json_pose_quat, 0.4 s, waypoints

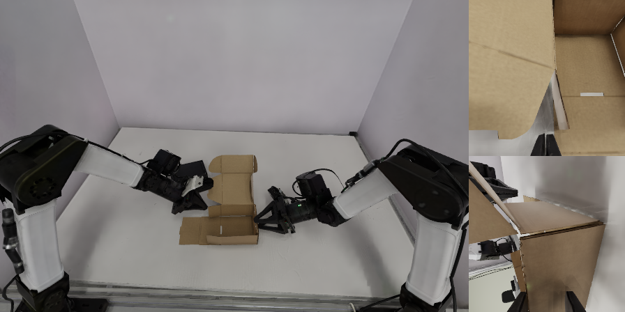R 245 -75 51, -4 91 -42, 1 -42 -91, 29. L 304 102 42, 3 -76 -65, -100 -5 1, 0. Camera -172 1 675, 75 1 -66, 2 -100 1
{"right": {"position": [0.245, -0.075, 0.051], "rotation": [0.537, -0.843, -0.016, 0.016], "gripper": 0.029}, "left": {"position": [0.304, 0.102, 0.042], "rotation": [0.290, 0.661, -0.624, 0.299], "gripper": 0.000}}

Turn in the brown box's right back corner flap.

{"right": {"gripper": 0.030}, "left": {"position": [0.285, 0.085, 0.029], "rotation": [0.287, 0.667, -0.618, 0.301]}}
